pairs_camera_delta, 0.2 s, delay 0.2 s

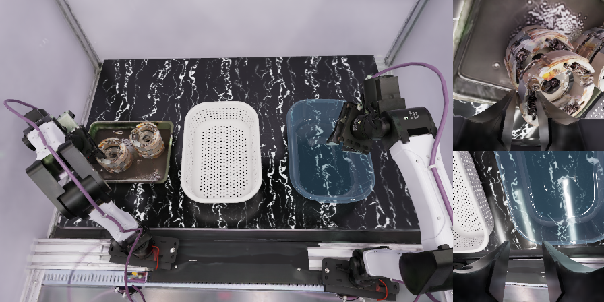R 284 -22 816, -11 -3 99, 94 33 12, 41. L -402 17 1008, 16 7 99, 81 -58 -9, 26. Camera 973, -4 -48 -88

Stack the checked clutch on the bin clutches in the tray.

R: position x=+0 y=+0 z=+0 rotation rx=+0.0 ry=+0.0 rz=-0.1 grip=+1 | L: position x=-8 y=-9 z=+11 rotation rx=+1.9 ry=-1.3 rz=+0.6 grip=-26
